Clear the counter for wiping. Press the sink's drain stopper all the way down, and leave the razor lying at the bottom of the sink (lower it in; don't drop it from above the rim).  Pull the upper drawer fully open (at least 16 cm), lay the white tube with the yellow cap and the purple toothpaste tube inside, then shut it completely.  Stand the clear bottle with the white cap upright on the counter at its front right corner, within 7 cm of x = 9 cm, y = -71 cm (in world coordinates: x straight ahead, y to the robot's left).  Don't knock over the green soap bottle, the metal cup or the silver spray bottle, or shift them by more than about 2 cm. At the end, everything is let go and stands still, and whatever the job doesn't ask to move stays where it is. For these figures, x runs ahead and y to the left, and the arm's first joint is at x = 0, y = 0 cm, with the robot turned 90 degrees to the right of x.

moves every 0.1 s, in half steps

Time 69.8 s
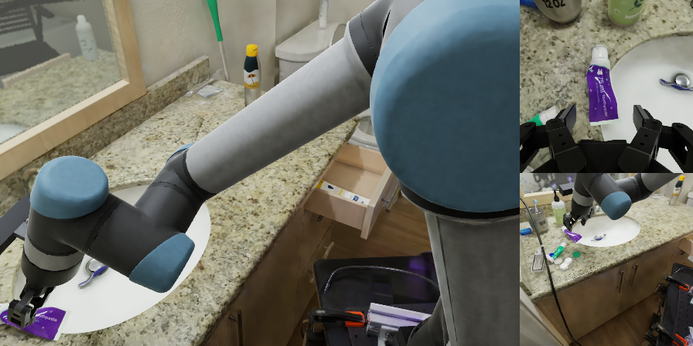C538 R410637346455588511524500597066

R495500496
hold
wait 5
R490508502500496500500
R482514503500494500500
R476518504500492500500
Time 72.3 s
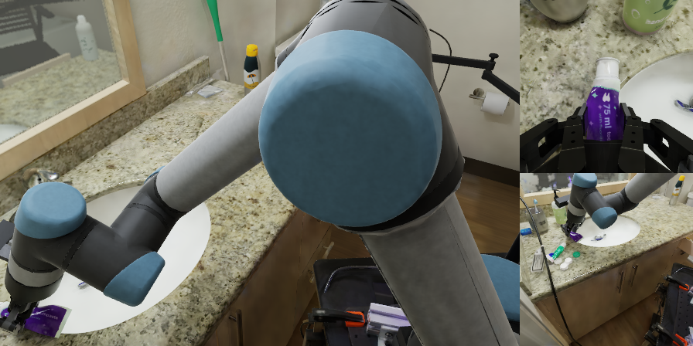C538 R397651348453588506513500599033

R501502498500500500465
R501502498500500500469
R501502498500500497469
R501502498501500498469
R504476501
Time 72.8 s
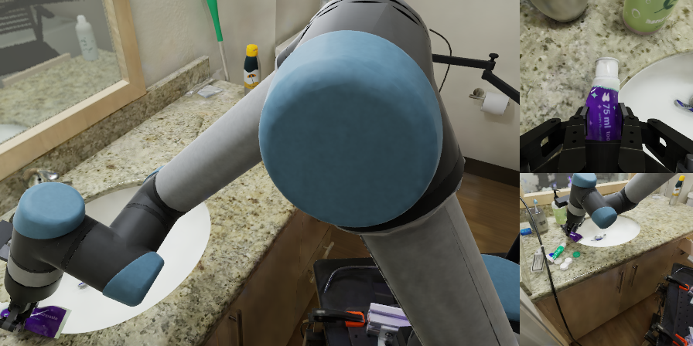C538 R397651348454588507514500599031

R506450502
R523424516
R539416529
R553414540
R555418540
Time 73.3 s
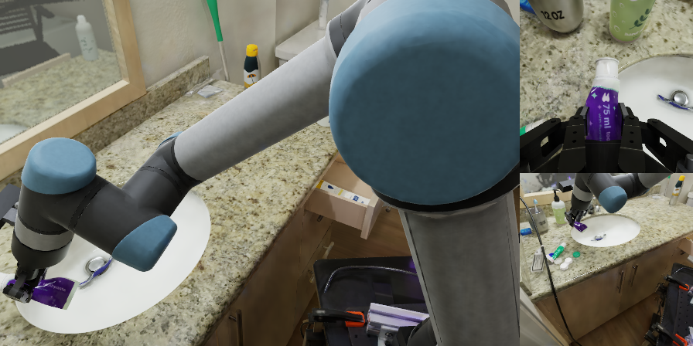C538 R405635353454589507514500599031

R535448526
R516476513
hold
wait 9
R502500510
R510502544500504497490
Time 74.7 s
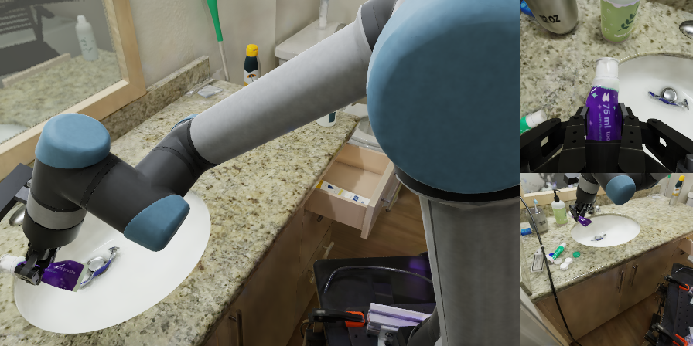C538 R408631356454588507514499599031

R524506594502506494490
R544508646506510489490
R568510686509512486490
R596512719508514483490
R623514742508516481490
